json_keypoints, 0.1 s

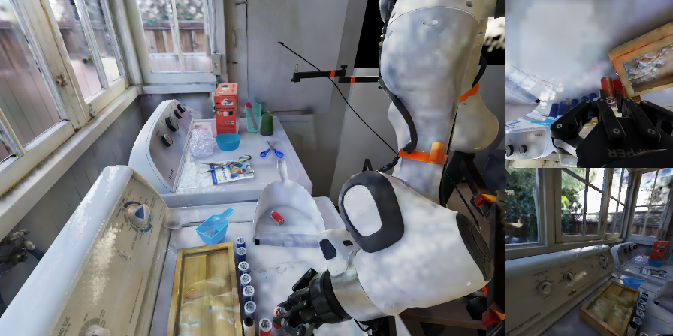R 364 423 63, 56 -11 -82, 21 98 1, 23. Camera 385 679 558, 12 -83 -54, -99 -15 0
{"arm": {"points": [297.2, 436.6, 161.7, 359.7, 402.4, 62.8, 368.5, 444.2, 63.1]}}

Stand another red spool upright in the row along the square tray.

{"arm": {"points": [294.2, 440.5, 157.0, 359.9, 417.6, 58.6, 363.5, 437.7, 58.5]}}
